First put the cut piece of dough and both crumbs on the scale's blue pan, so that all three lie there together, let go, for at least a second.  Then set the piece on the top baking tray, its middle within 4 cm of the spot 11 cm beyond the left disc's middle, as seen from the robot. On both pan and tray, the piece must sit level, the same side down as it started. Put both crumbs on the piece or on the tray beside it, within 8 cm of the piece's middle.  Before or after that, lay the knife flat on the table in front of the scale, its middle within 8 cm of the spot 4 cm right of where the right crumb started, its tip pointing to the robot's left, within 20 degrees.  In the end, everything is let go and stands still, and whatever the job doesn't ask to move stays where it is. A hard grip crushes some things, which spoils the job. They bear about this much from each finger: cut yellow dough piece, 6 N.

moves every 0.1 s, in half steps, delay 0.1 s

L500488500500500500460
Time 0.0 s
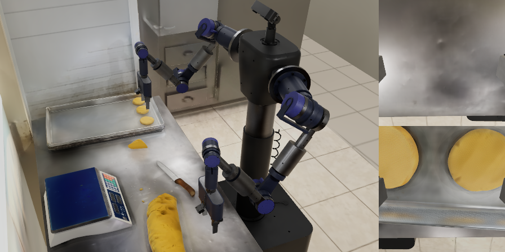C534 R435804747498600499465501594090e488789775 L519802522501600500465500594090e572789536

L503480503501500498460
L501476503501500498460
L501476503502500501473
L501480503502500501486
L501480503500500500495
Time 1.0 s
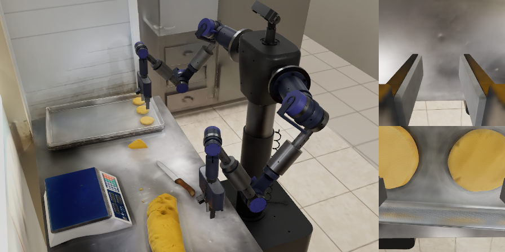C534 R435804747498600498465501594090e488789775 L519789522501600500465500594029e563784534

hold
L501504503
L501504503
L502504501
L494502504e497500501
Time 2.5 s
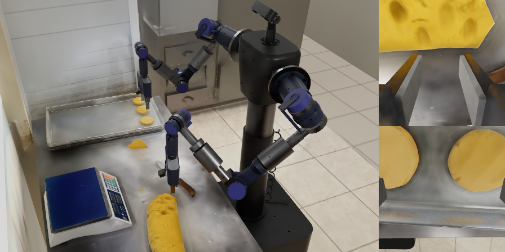C534 R435804747498600498465501594090e488789775 L481793559499600503489497599029e544771537

L441546634501504492500e441440523
L450552620501496492500e444438524
L455556601498490493500e448436526
L459556579496484492500e452436527
L456554556496478494500e456436529
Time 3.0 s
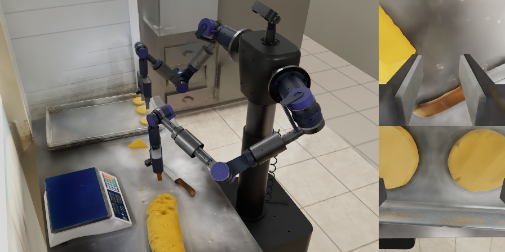C534 R435804747498600498465501594090e488789775 L464807595506600504487497599029e528753544

L453548536496474499500e461440526
L449542518495472502500e468444524
L444534503494472504500e471446526
L443524492495472507500e477452523
L445514486495474507500e482460519
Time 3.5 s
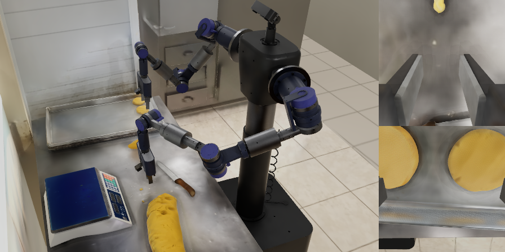C534 R435804747498600498465501594090e488789775 L451819601505600502463500593029e519739550

L453510483495478507500e485468518
L464504489498484506500e490476511
L478502490499492504500e496488505
L491500497e497496501
hold
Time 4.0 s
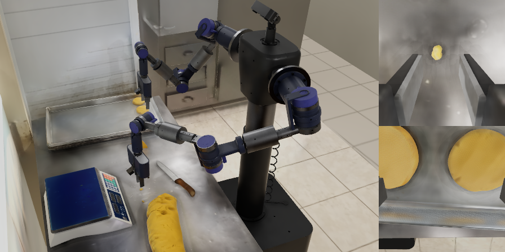C534 R435804747498600498465501594090e488789775 L442821598500600500450501586029e516732554

hold
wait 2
L503506499500508500500
L503512497500518500500
L504514495500520500500
L504514495500520500500
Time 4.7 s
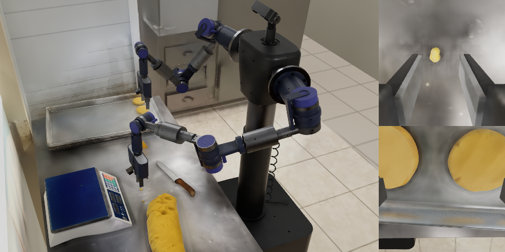C534 R435804747498600498465501594090e488789775 L441821598499600499457500590029e516732554

L503516497500512500500
L501518498
L500514500
L502510501
L500508500
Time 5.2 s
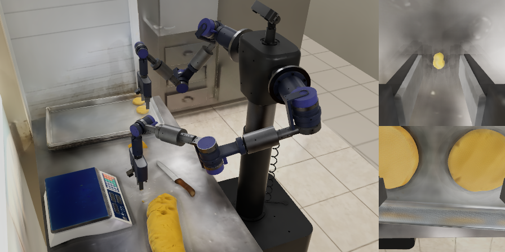C534 R435804747498600498465501594090e488789775 L442824597499600500463500593029e517733554

L500508500
L500506500
L500506500
L500506500
L502506501
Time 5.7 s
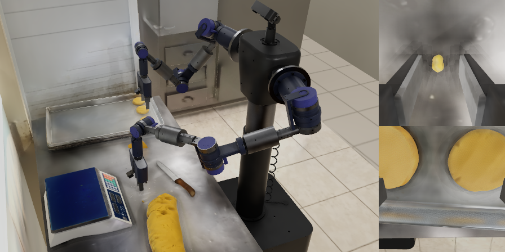C534 R435804747498600498465501594090e488789775 L442826597499600500463500593029e517734554

L502504501500500500495
L500502500500500500495
L500500500500500500495
L500500500500500500495
L500500500500500500495
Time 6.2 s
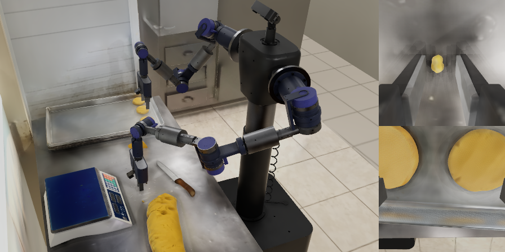C534 R435804747498600498465501594090e488789775 L442827598500600500463500593023e517735554

L501500498500500500495
L500500500500500500495
L500500500501500498495
L500500500500500500495
L500500500500500500495
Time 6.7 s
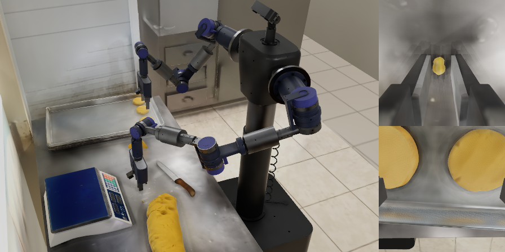C534 R435804747498600498465501594090e488789775 L442827597500600500463500593015e517735555

L500500500500500500495
L500500500500500500495
L500500500500500500495
L500500500500500500495
hold
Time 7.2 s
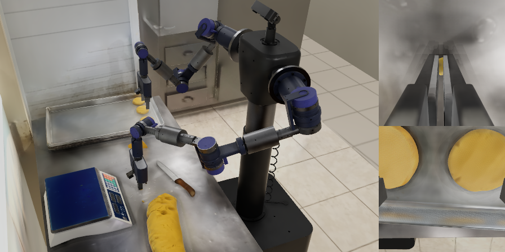C534 R435804747498600498465501594090e488789775 L441827597499600499463500593002e517735555

hold
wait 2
L500490500
L500480500
L500474500
L500472500
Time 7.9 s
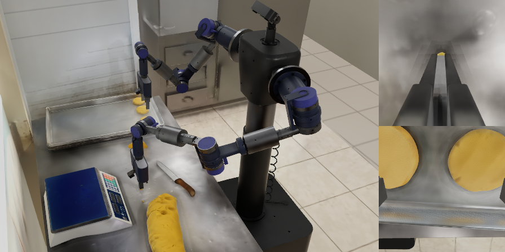C534 R435804747498600498465501594090e488789775 L443826598500600499464501593000e517734554

L498470499
L500470500
L500470500
L500484500
L498484499
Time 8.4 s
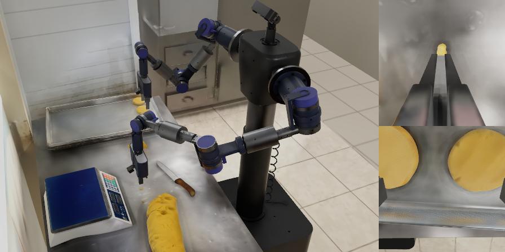C534 R435804747498600498465501594090e488789775 L443819598500600499464501593000e516731552

L500476500
L500470500
L498470499
L498470499
L500482500
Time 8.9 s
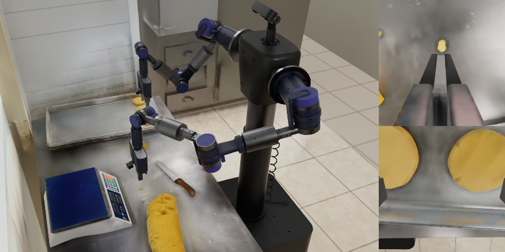C534 R435804747498600498465501594090e488789775 L443812598500600499464501593000e515728551

L500496500
hold
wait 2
L500500500500500500527
L500500500500500500527
L500500500500500500513
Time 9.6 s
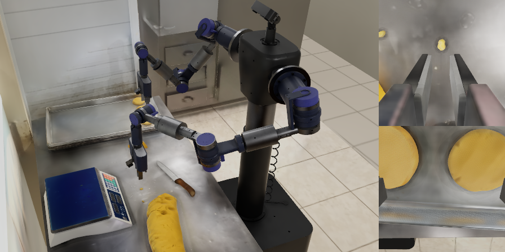C534 R435804747498600498465501594090e488789775 L442811598500600499464501593014e515727550

hold
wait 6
L500520500e503514503
L500562500e509542516
L502572501e512548519
L504540501e507526511
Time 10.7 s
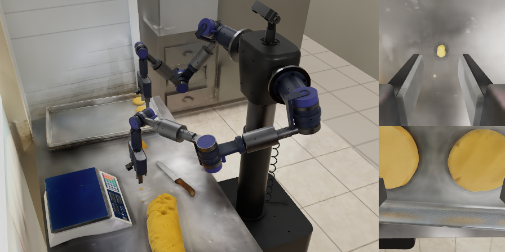C534 R435804747498600498465501594090e488789775 L442818597500600500463500593027e516731552

L502510501
hold
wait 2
L499510502500504500500
L498522506500508500500
L499524504500506500500
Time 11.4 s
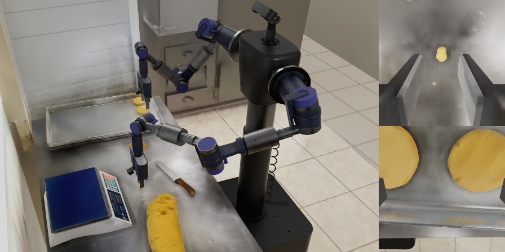C534 R435804747498600498465501594090e488789775 L443822598500600500464500593027e517734553

L502520501
L502514501
L500510500
L500508500
L500508500
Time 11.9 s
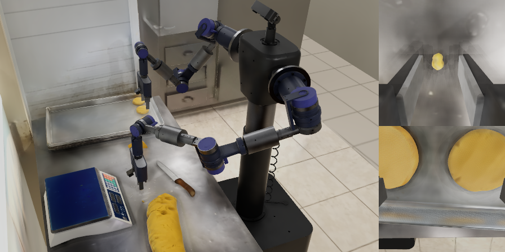C534 R435804747498600498465501594090e488789775 L442825598500600500466500594027e517736555

L500506500
L500504500
L500506500
L500506500
L500504500500500500495
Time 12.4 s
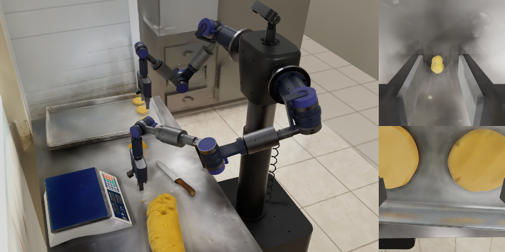C534 R435804747498600498465501594090e488789775 L442827598500600500466500594027e517736556

L500502500500500500495
L500500500500500500495
L500500500500500500495
L500500500500500500495
L500500500500500500495
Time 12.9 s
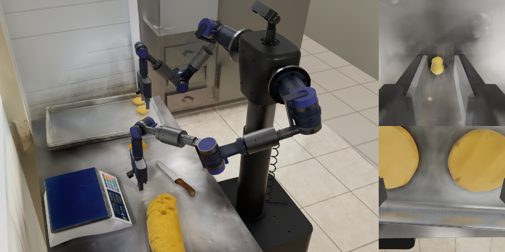C534 R435804747498600498465501594090e488789775 L442827598500600500466500594020e517736556

L500500500500500500495
L500500500500500500495
L500500500500500500495
L500500500500500500495
L500500500500500500495
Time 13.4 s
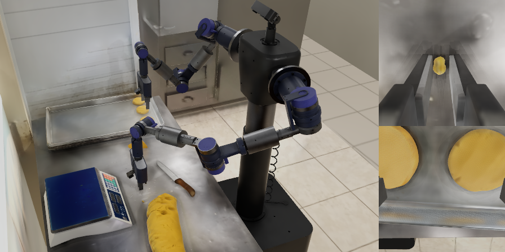C534 R435804747498600498465501594090e488789775 L442827598500600500466500594012e517736556

L500500500500500500495
L500500500500500500495
L500500500500500500495
L500500500500500500495
hold
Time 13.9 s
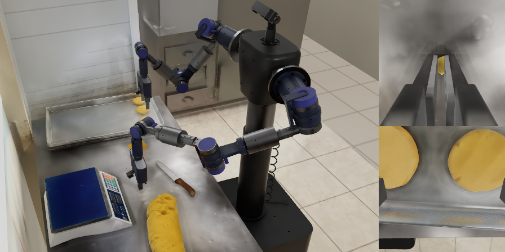C534 R435804747498600498465501594090e488789775 L441827598499600500466500594003e517736556

hold
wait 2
L500490500500500500509
L500478500
L500472500
L500472500
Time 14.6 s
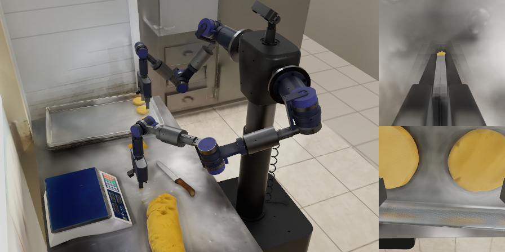C534 R435804747498600498465501594090e488789775 L442826598500600499467501595000e517736555

L498470499
L498470499
L498470499
L500482500
L500482500
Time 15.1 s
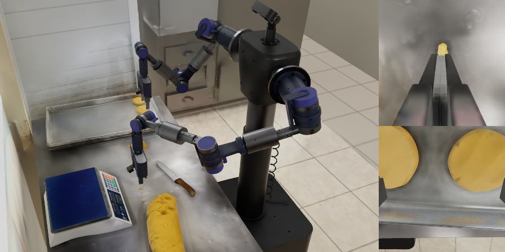C534 R435804747498600498465501594090e488789775 L443819598500600499467501594000e517733553

L500476500
L498470499
L498470499
L498470499
L500482500
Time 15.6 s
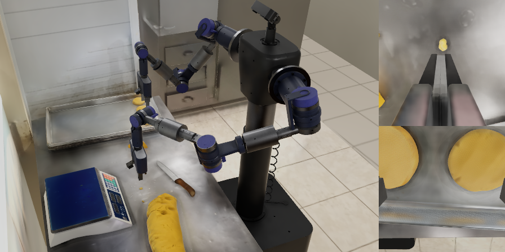C534 R435804747498600498465501594090e488789775 L443813598500600499467501594000e516730552

L499494502
hold
hold
hold
L498500499500500500527
L500500500500500500527
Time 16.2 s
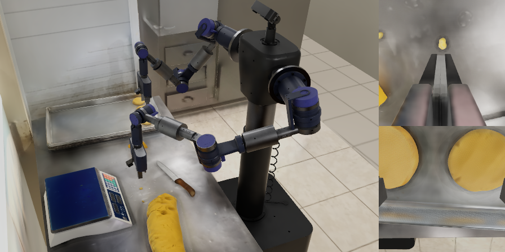C534 R435804747498600498465501594090e488789775 L442811598500600499467501594008e516729551

L500500500500500500511
hold
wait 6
L500522500e504514506
L500562500e511540517
L502572501e512544519
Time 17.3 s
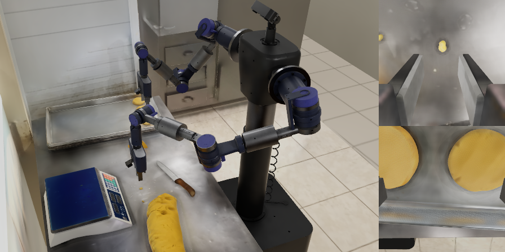C534 R435804747498600498465501594090e488789775 L441813598500600500466500594027e516730552

L504540501e507524511
L502508501
hold
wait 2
L499512504500498500500
L496522505500496500500
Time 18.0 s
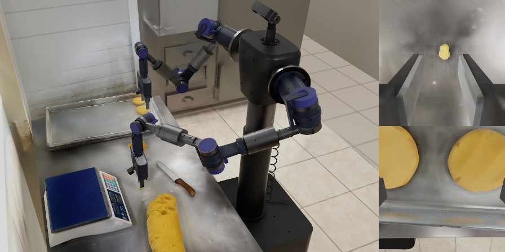C534 R435804747498600498465501594090e488789775 L443822598501600500466501594027e517736554

L499522504
L499520502
L500516500
L502510501
L502508501
